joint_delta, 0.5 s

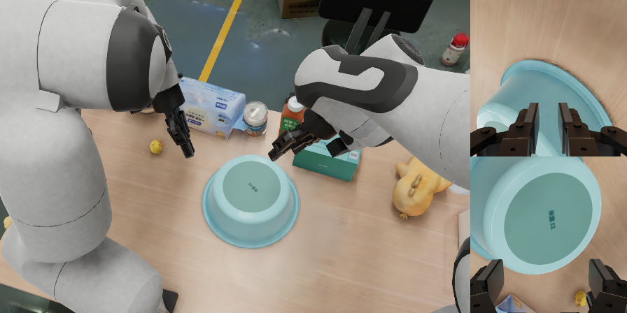R joints 38 -10 -14 -147 38 133 85, 365 3 215, -16 46 -87, -68 59 44, 64. L joints -13 14 24 -134 -28 108 -128, 371 234 122, -46 -46 -76, 77 22 -60, 16. Camera -109 -14 968, 49 13 -86, 26 -97 0

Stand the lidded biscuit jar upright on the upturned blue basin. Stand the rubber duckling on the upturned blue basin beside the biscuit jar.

R523668539721318431483521 L488477500524617554651532
